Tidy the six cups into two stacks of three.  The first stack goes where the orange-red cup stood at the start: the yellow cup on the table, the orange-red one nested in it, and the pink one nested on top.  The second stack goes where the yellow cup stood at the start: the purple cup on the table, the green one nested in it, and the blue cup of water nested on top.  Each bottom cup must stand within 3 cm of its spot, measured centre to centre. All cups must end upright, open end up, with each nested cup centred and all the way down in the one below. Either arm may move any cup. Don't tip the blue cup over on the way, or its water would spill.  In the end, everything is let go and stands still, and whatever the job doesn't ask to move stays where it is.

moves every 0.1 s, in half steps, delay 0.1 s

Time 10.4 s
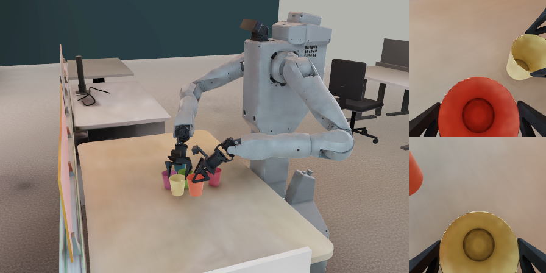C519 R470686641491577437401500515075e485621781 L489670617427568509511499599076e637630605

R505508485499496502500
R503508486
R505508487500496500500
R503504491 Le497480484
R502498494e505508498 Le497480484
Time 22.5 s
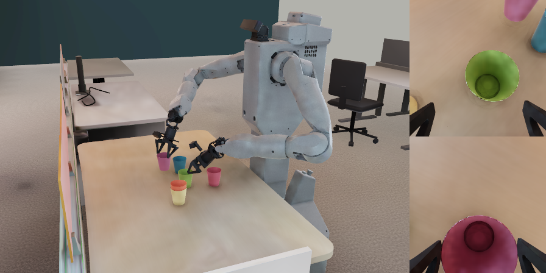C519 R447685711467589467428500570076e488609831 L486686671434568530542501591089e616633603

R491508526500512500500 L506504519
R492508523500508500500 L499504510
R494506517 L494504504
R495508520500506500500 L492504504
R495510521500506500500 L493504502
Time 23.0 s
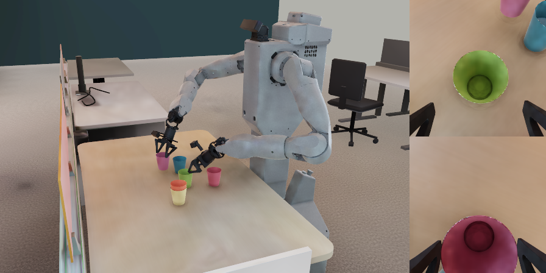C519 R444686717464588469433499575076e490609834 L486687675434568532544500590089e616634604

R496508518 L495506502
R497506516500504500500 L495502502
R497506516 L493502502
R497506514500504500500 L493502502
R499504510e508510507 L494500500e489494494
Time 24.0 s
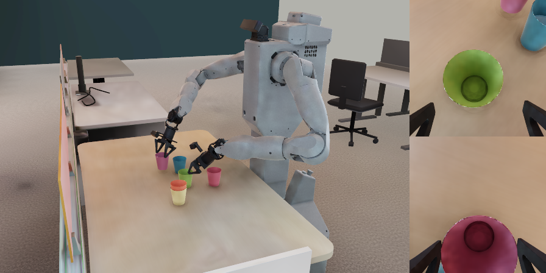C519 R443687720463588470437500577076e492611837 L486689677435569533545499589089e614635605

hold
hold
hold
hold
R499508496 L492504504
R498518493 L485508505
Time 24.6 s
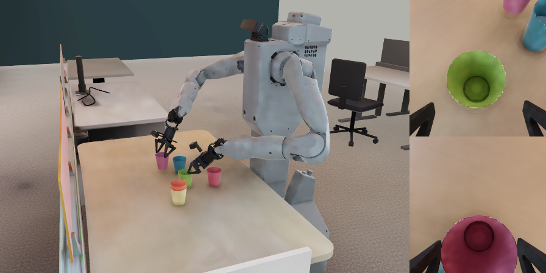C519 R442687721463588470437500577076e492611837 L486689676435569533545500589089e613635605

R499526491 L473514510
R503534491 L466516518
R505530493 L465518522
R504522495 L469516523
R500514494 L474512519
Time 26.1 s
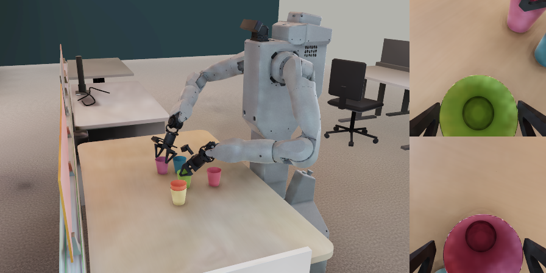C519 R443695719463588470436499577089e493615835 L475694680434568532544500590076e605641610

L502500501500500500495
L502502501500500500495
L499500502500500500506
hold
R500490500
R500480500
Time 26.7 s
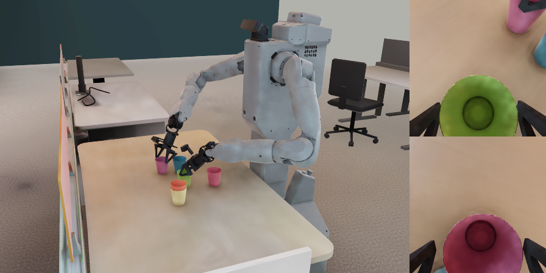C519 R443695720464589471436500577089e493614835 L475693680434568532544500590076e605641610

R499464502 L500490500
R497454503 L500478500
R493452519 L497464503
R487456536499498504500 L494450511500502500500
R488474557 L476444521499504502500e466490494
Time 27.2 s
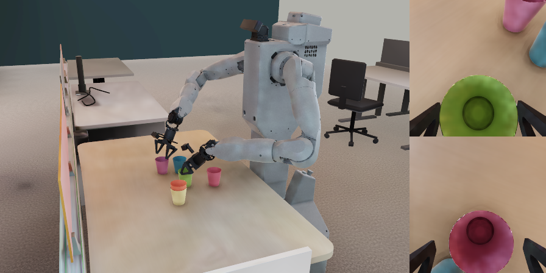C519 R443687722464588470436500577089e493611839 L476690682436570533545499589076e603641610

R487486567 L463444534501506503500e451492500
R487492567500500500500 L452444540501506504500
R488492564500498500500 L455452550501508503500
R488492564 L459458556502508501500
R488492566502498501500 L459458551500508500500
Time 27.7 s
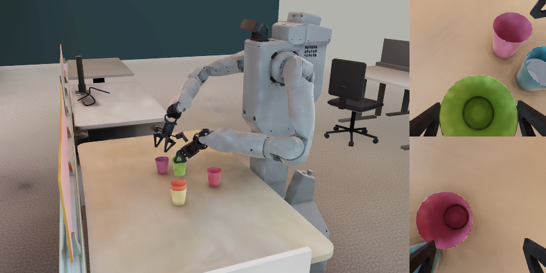C519 R440684736464588469435500576089e498605850 L467679691437569536549500587076e592640612

R490494564 L457456551501508503500e433488510
R489492566501498503500 L457456551501508503500e430482507
R490492564 L451462549499508502500
R489494566500498500500 L446468547499506502500
R488494566 L449478556501508503500
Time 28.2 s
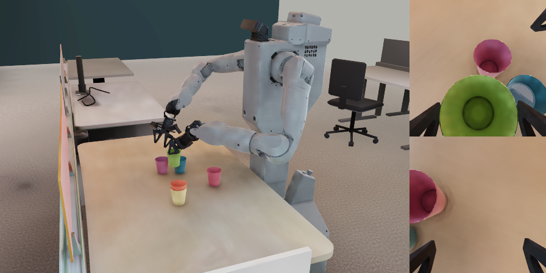C519 R438683751465588468433500574089e503600859 L457672702439569539554500584076e578639616

R488492566502498501500 L454488560501510503500e429482522
R491494544 L473496539500506500500e450474504
R493494538 L469488527499504502500
R494494534 L463486521499504502500
R496496537499498502500 L465494528
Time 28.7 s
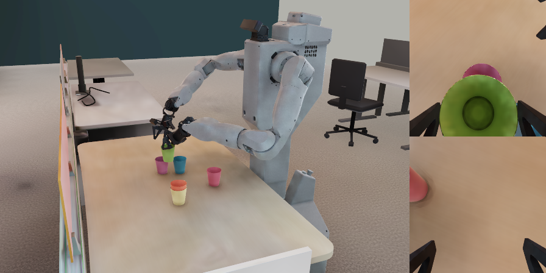C519 R437682761466588468432500573089e508596865 L449671712441569542558500581076e566637620

R494496530 L482494528e465478505
R496498524 L489496526502504501500e469474498
R496496518 L482492515
R496496518 L475486506499502502500
R495496520 L481492510
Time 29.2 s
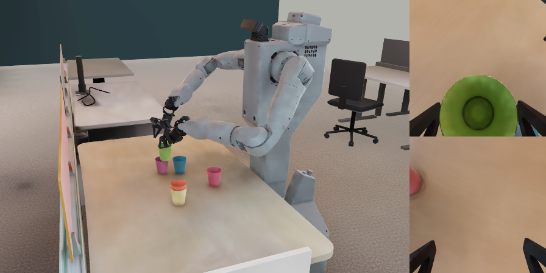C519 R436682767466588468432500573089e511594868 L445671718443569544561500579076e559633622

R496496518 L488492517e475478500
R497496514 L488494515501502503500e474474495
R497496514 L484492509
R497496514500498500500 L482490504499502502500
R497498509 L490490505
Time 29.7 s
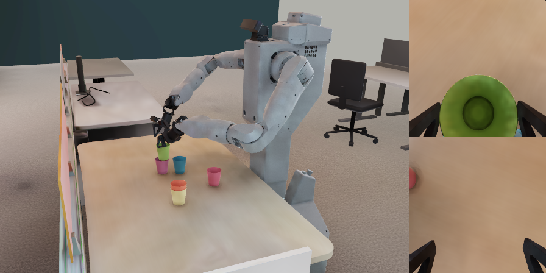C519 R436681770466588468431500573089e512593869 L444672721444569545562500578076e555630622

R497496503 L495492502
L497496501
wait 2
L501512503
L504526506
L503546503
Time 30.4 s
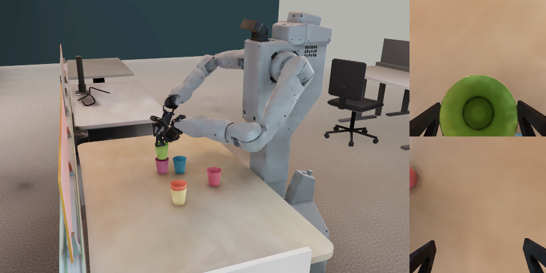C519 R436681770466588468431500572089e512593870 L442671721443568546563501578076e554631623

L505564504
L508572503
L506568502
L504550501
L502538501
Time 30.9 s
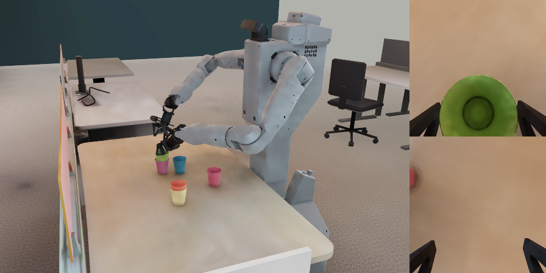C519 R436681770466588468431500572089e512592870 L443686721443568545563501578076e555633625

L501524503
L501516503
R504502495 L501508503500500500515
R509502493497498501500 L504506501500500500515
R516502484497498503500 L504506501501500498511
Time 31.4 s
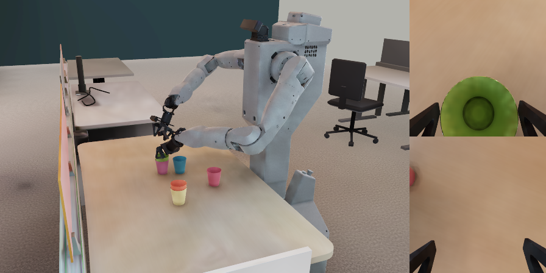C519 R436681770466588468431499572089e512593870 L442688721443568545563501578087e555634626

R520504479496498505500 L504506501
R527504471494496504500 L504494501
R531508473494496504500 L502482501
R531508471496496505500 L504464499
R530506470496494505500 L509452499
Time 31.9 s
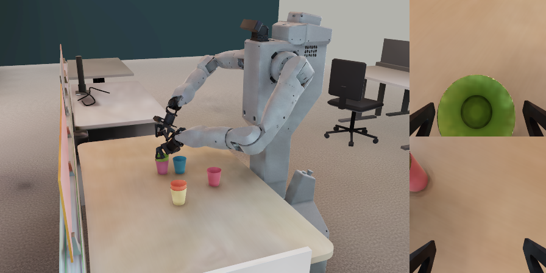C519 R441681764462585463429499570089e513593870 L445686723445569546563499577089e557634624

R530504468494494504500 L524456481501496503500
R530504468494496504500 L540470465
R533506467495496502500 L559494457500496500500e549488450
R533508465495494502500 L568514456499494497500e555492452
R531506466494494504500e504522495 L571518459499494497500
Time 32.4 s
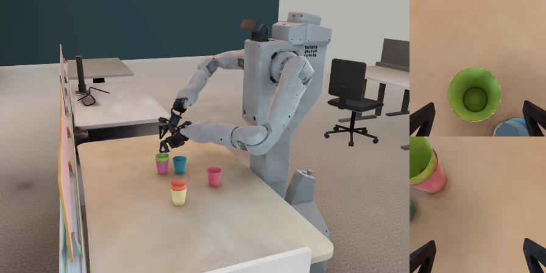C519 R447682758461582458426499567089e513595870 L453679716441568544561501580089e563632618

R531506466494496504500e506522496 L568512462
R537512468495496502500 L568510462501496498500
R539514467495494502500 L565510459501494498500
R532504464494496504500 L566510462
R529502466494496504500 L568512462501496498500
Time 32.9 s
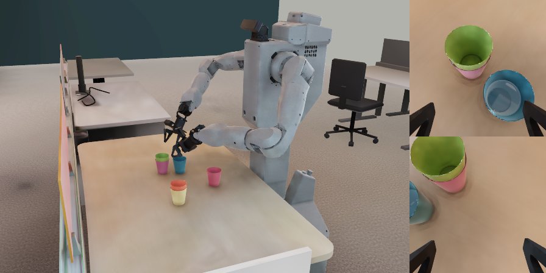C519 R454684752460579454424499565089e514598869 L469681708441568543558500581089e577630609

R531502466494496504500 L565508459498494499500
R531504466494496504500 L567510460498494499500
R533506467494494504500 L568510462501494498500
R533506465493494502500 L568510462
R533504467493496502500 L569512461499496497500
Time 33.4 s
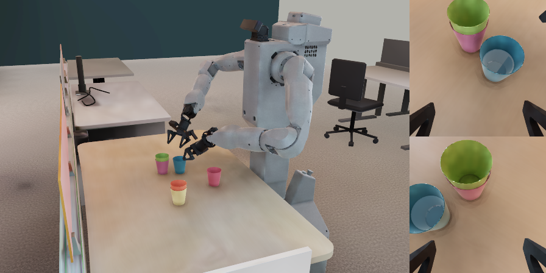C519 R460684744459575448421499561089e513601868 L484682700439568541555500583089e592627601

R531502466494496504500 L567510460498494499500e572484476
R533504467494496504500 L567510460e574482477
R533506465492496504500e503526491 L574516464501496496500
R533506467492494504500e505528491 L571512461501494498500
R537510468495494502500 L567508460
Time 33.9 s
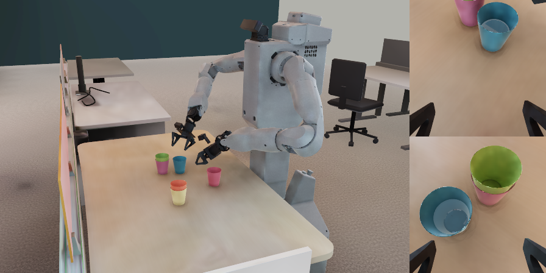C519 R467685738458571443419499558089e513605866 L499684692437568538552500585089e607622595

R535508468495496502500 L567506460498494499500
R529502466493496502500 L571512461499494497500
R515508469496498501500 L568510462
R502514475 L561508466499496497500
R498516480 L543506473
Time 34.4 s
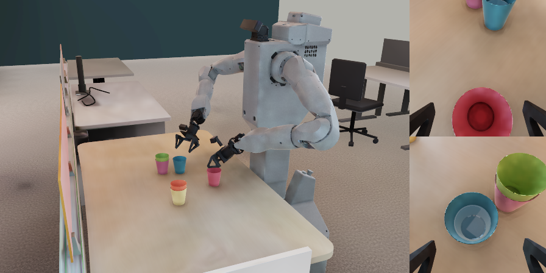C519 R472685731459568440417499556089e513609863 L514685683436568535549500587089e620613591

R499510491 L536504481
R499504497 L531504485
L531506485501498498500
L526506486
L522504491
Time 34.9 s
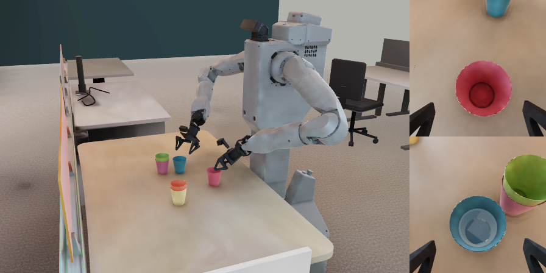C519 R472686729459568439417500555089e512610862 L520686679436569534547500588089e626608589

L517502495500498500500e519496500
L507506498
L502514505
L494512504
L492512506
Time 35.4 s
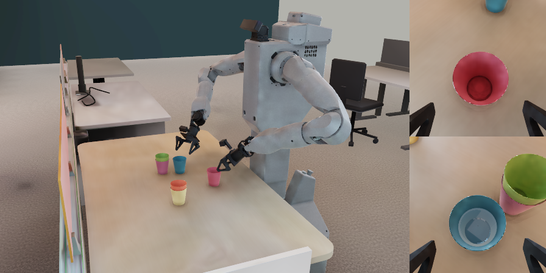C519 R472687729459568440417500556089e512610862 L522687680436568535547500588089e628608590

L495506502
hold
hold
hold
R498508495 L495506502
R495514490 L489512507
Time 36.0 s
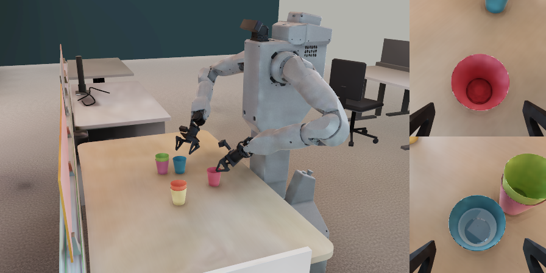C519 R472687729459568440417499556089e511611861 L521688680436568535547500588089e626611590

R494524481 L480520514
R492528474 L474524519
R489526471 L469522521
R486520468 L467518520
R488512473 L472510513
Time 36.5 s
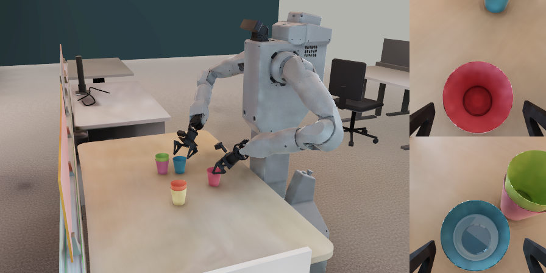C519 R468693724458568440418499557089e509615856 L515693685436568535547499588089e622617593

R489508477 L478508509
R495504485 L485504505
R495504490 L489504500
R500500494498498499495 L494502500500500500495
R502500494498498499495 L496500499500500500495
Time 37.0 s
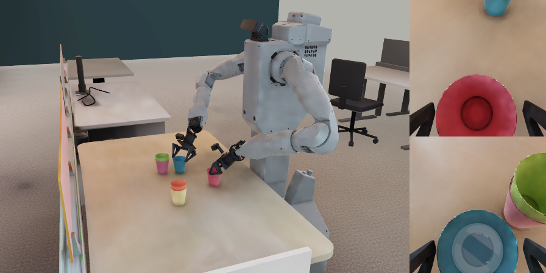C519 R467695722459568440417499556088e508617854 L513694686436568535547500588088e619620594

R501498496500498500492 L496500499500500500492
R501498498500500500492 L499500497500500500492
R501498498500500500492e506506500 L499498497500500500492
R501500496500498500492 L498498499500500500492
R501498496500498500492 L498500499500500500492
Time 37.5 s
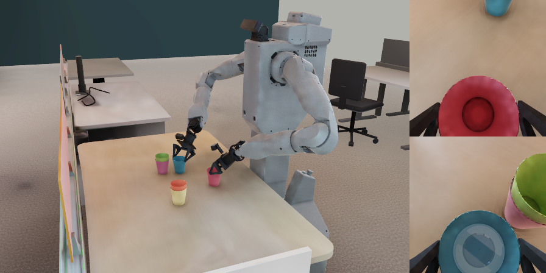C519 R467695722459569440417499556076e508617853 L512694686436568535547500588076e619620594

R503498497498500499495 L500500500500500500495
R501498498500500500495 L500500500500500500495
R500500500500500500506 L500500500500500500506
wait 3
R500492500 L500488500
R498484499 L500478500
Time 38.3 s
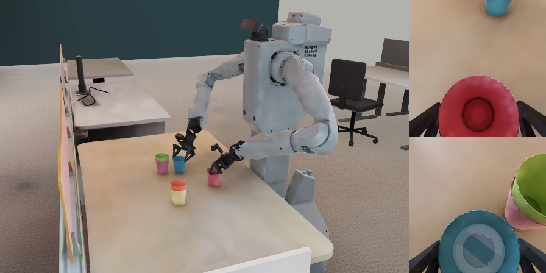C519 R467695722459568440417499556076e508617854 L512694685436569535547500588076e619619594

R497472501 L496464494
R497464501 L491452490499498502500
R494452500 L474450472499494502500
R486446504 L465456460499492502500
R487444502 L459462454499492502500
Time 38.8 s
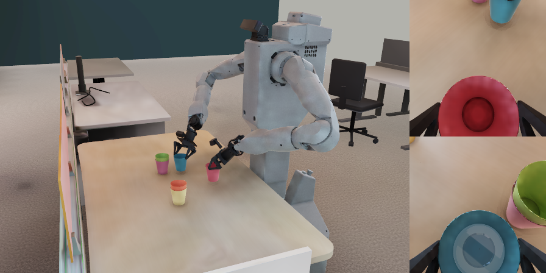C519 R468689721460569440417500555076e508615855 L509685682436569533545499589076e619616592

R490446503 L458466451497494501500
R490448503 L460468452497494501500e501490496
R490446503 L458468449499492502500e501494496
R489446502e506490513 L462472451500492500500
R489444502e507492511 L469480455501492496500
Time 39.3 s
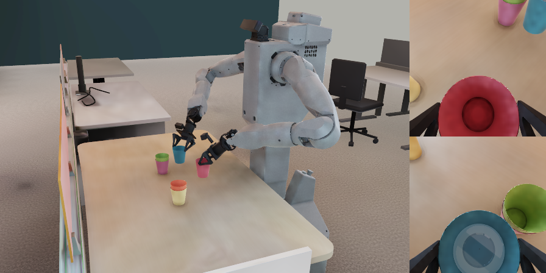C519 R467676721460569440417500555076e508612857 L498675671432567529539500592076e618613590

R490450503 L463474453499492497500
R494458504 L454464450499492502500
R480466503 L454462450499492504500
R462466499 L458468449497492501500
R448472499499500504500 L460474450498492499500
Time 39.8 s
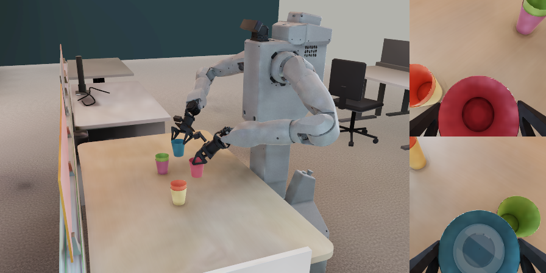C519 R464667721460569440417500555076e507610858 L489669660432569525533499594076e616610589

R448486497 L454474450500492500500
R445496500 L451482447499492502500
R449494495499498502500 L451490447499492502500e485514505
R451490494 L456498455500492500500e485518507
R455490495e495508490 L466504465500492500500
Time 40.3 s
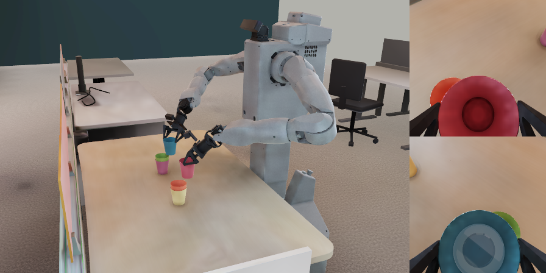C519 R453667721461569439416500554076e505609856 L476663646428567519526501597076e612610589

R463492498e497510490 L479514476
R480496497 L488508487
R490504499 L486502486500498500500
R488502498 L484498484500496500500
R486500497 L484498486
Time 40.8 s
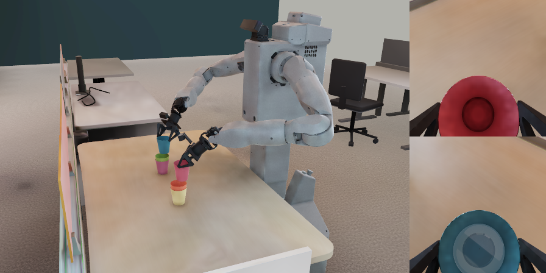C519 R447666720461569439416500554076e504609854 L473665642429568517524500597076e610611590

R485496499 L486500486
R485494499 L487500489
R484492498 L489500490500498500500
R484492498 L489500490
R486492497 L491500490500498500500
